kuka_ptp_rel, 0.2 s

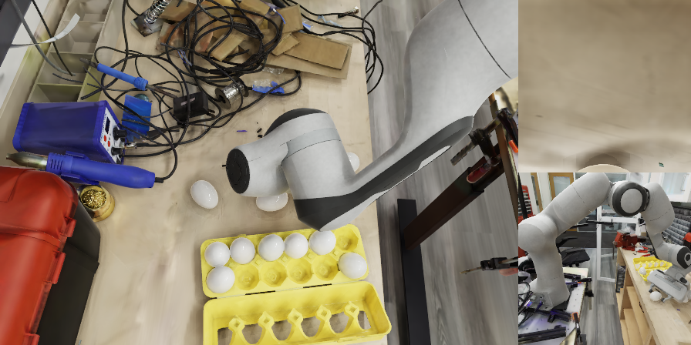R joints 3 54 4 -87 -21 89 32, 517 -5 24, -69 -40 -60, 50 -87 -1, 65. Camera 666 364 711, 2 -45 -89, -100 -6 1

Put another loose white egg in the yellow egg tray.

PTP_REL {A1 -0.04, A2 -0.06, A3 0.02, A4 -0.03, A5 0.02, A6 -0.20, A7 -0.09}
GRIP(38.6)
